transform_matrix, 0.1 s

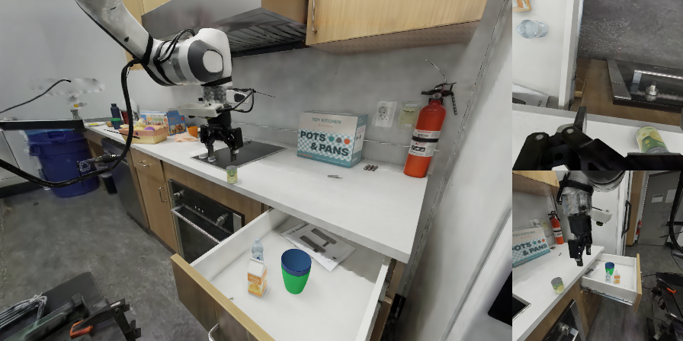R 579 118 142, 0 -1 -100, -14 99 -1, 88. Camera 164 -373 355, 71 60 -37, 64 -77 -1
matrix: -0.990 -0.138 -0.005 0.579 -0.138 0.990 -0.006 0.118 0.006 -0.005 -1.000 0.142; gripper: 0.088

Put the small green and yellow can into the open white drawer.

matrix: -0.991 -0.131 -0.001 0.626 -0.131 0.991 -0.003 0.147 0.001 -0.002 -1.000 0.127
